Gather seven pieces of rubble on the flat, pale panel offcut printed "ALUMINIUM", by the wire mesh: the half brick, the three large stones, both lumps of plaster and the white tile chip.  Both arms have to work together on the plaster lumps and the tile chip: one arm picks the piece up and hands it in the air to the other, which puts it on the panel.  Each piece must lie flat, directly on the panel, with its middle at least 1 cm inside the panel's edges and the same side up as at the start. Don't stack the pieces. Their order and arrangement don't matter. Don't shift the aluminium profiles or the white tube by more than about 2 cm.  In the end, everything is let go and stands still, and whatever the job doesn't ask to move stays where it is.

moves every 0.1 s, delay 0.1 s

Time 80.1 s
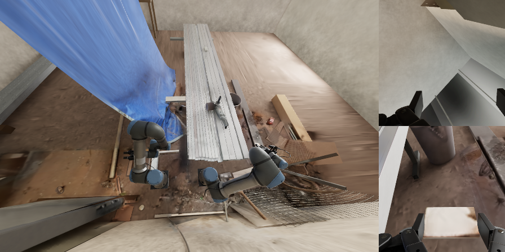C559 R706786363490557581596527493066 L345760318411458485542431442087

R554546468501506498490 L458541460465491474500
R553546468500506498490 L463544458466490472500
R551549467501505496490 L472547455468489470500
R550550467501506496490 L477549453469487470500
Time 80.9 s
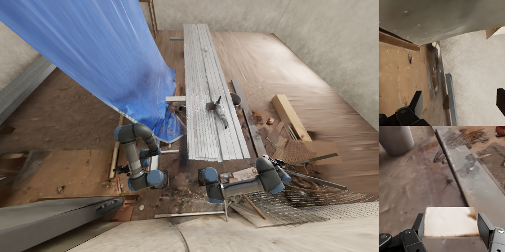C559 R743822339507555583596517480066 L328795284408518466476404515087

R539557465500504492490 L517555446483476466500
R537558465500504492490 L522555446485475466500
R533562466499504492490 L531553448490472467500
R529564468498504492490 L535552450492470468500
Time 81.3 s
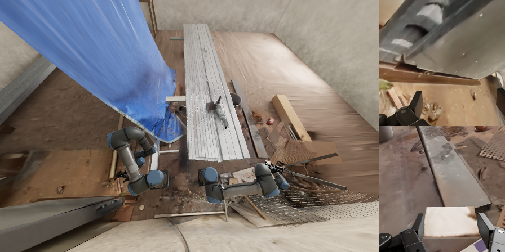C559 R757842327517554582597507476066 L335816265437543435433428517087

R520566475497504494490 L540550453495468470500
R512565481496503496490 L543549454496467470500
R504556490497502498490 L547549456500465472500
R501547495 L548549457501464473500
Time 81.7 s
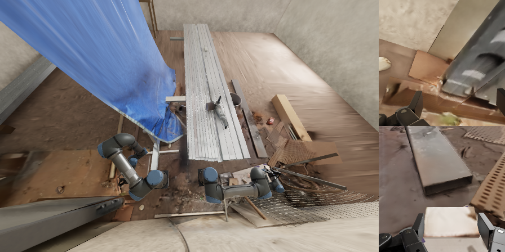C559 R763865319523556579596500472066 L351834248488554417410459486087

R500534499 L548553456504463475500
R500527499 L546556454505464476500
R500518499 L533558455507472482500
R499513499 L521557457507480487500
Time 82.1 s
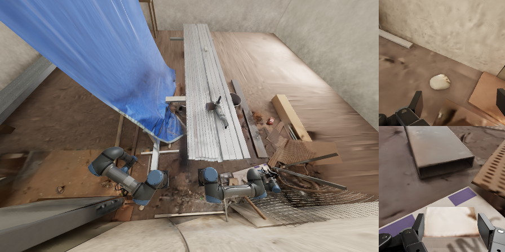C559 R763875319524556579596500471066 L367854231541555427418487445087

R499507499500500501522 L509543469505490494500
R499504499500500501522 L506530479502495497500
R500502499500500500522 L503512492
R500502499500500500515 L501505496
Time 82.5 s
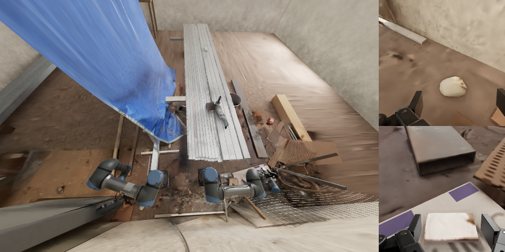C559 R762877319523556579596501471086 L370866223550555433423494437087

R500502499
hold
hold
hold
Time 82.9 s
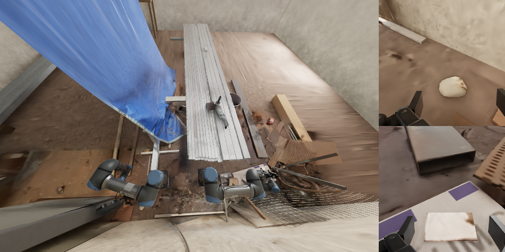C559 R762877319523556579596501471087 L370866222550555433422494437087

hold
R499493498 L501505497
R498486495 L503510494
R497471490 L509524486500499500500
R499459487 L514534481500498500500
R499451487499499500500 L516538479
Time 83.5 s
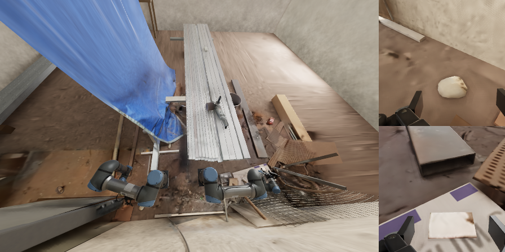C559 R761870316523556579596501471087 L373873218551555434423494436087

R500449490498498500500 L515534481
R497438491493495503500 L511525485
R495427489490493504500 L509520488
R489418487486489504500 L506513492500499500488
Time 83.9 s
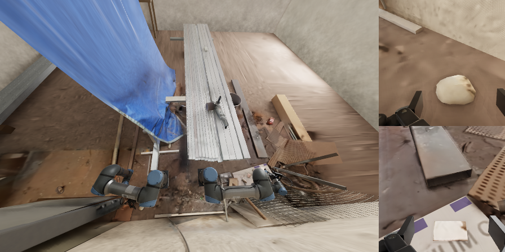C559 R759849312517563576597503476087 L377883213551555434424494436087

R485418488485487502500 L505510494500499500488
R479419488484485500500 L502504497500499500460
R477419488484484498500 L502501499500500500460
R474420487484482496500 L501499500500500500460
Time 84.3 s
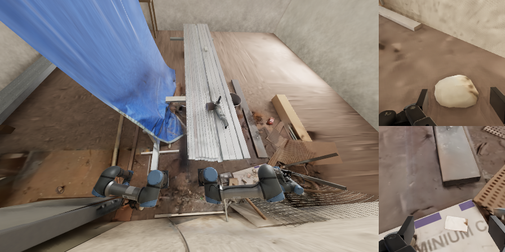C559 R753821307503576564600501494087 L378885211551555435424494435060

R472421486484480495500 L501498500500500500460
R470422486485478493500 L500498500500500500460
R469422486485477492500 L500498500500500500460
R468423486486476492500 L498494503500500500460
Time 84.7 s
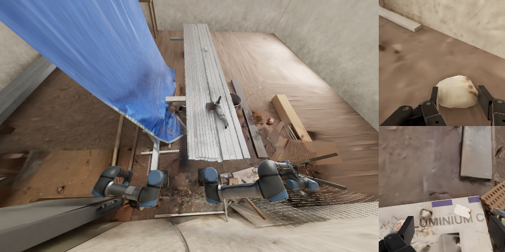C559 R742793302495588548598495521087 L378885211552555435424494435050

R467423485486476492500 L496490506
R466424485487475492500 L491479513
R465424485487475491500 L488472518
R468432487489477492500 L485463523
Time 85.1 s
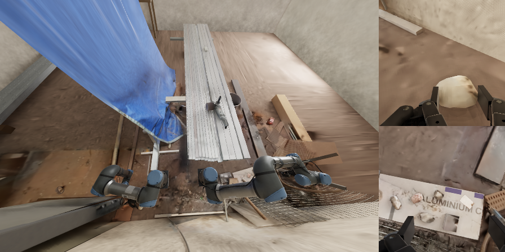C559 R731769297492594532588492547087 L376880214551555434424494435049

R471439488490479493500 L484461524
R480458492493485496500 L487469519
R486471495495490497500 L491478514
R495487498498496498500 L496491507
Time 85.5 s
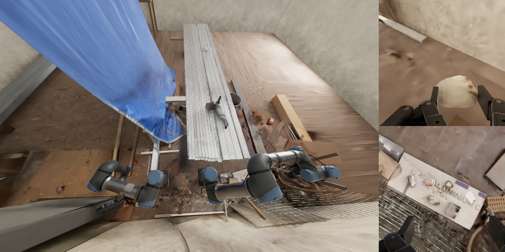C559 R722750293492598519573492568087 L371868221551555434424494435049

R498492499 L498495503
R499498500
R499498500
R499498500
R500498500
hold
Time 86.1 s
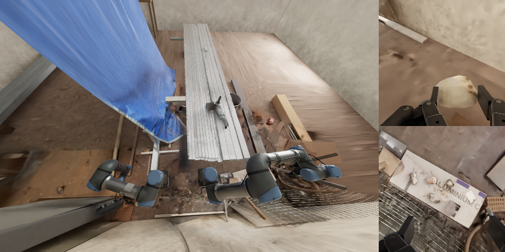C559 R721748292493598518571492570087 L370866222551555434424494435049

hold
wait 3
R496499504500500501500 L502497507500500501490
R493499507 L503494513500499502490
R483498517500499503500 L508484530500498505490
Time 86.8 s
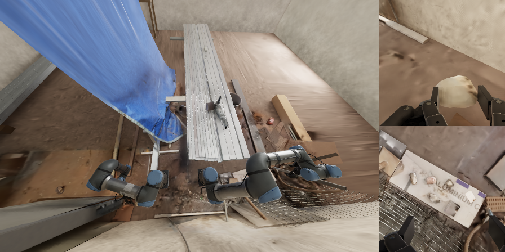C559 R720747293493598518571493570087 L371865224551556435424493435049

R476498523500499504500 L512477541500497508490
R465497535500498506500 L518468557500496511490
R459497540499497507500 L520465563501495512490
R453496546499496507500 L523462568503494513490
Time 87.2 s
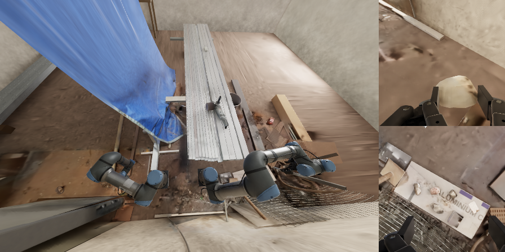C559 R709746304486598517570497571087 L376855242547562437429484431049

R451495546499497507500 L524462568504494514490
R450495546500497506500 L527463568506494514490
R450495545500497506500 L529464568507494514490
R450495545500496505500 L532465566509495513490
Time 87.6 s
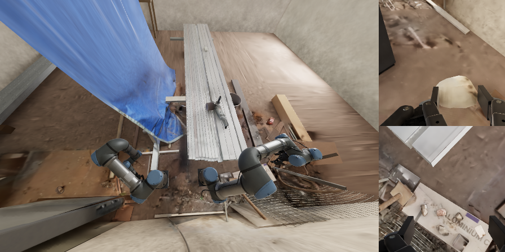C559 R691744321478596516567503574087 L386841267540574445438478425049

R449495545500496505500 L534466566511495513490
R449495545501495505500 L538467565513496511490
R448495544501495505500 L540468565515495509490
R448494543501495505500 L544470563517496506490
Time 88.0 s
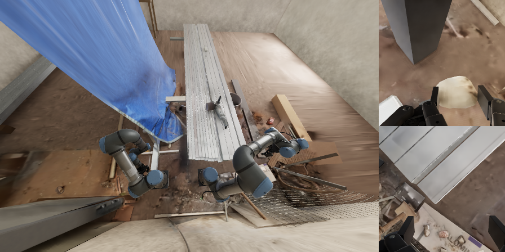C559 R673742337471595515562507578087 L399829291531586460446481418049

R448494543501495504500 L546471561519496504490
R448494542502495504500 L550471560520498501490
R447495542502495503500 L551471559519498499490
R447494542503495503500 L553471558518498496490
